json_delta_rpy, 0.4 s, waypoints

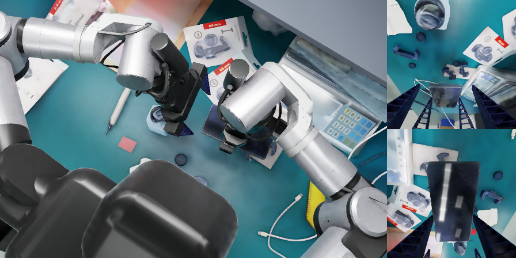R 344 -2 172, 0 0 -100, -98 -18 0, 73. L 330 87 179, 6 -36 -93, 98 18 0, 99. Camera 87 -59 1286, 18 12 -98, 55 -84 0

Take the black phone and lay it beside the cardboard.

{"right": {"position": {"x": -0.3, "y": 0.3, "z": 0.1}, "rotation": {"roll": 0.1, "pitch": 0.1, "yaw": 0.1}, "grip": 0.32}, "left": {"position": {"x": 7.6, "y": -44.9, "z": -9.6}, "rotation": {"roll": 0.0, "pitch": 0.1, "yaw": 0.0}, "grip": 0.97}}
